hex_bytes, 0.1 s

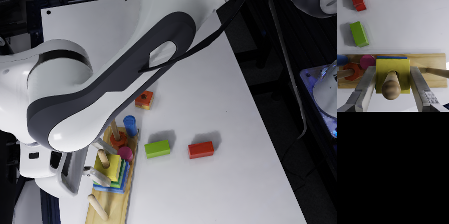R -130 712 261, 40 91 -4, -11 0 -99, 50. Camera 815, 0 87 49, 100 0 0

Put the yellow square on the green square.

8058007FC800800800E34
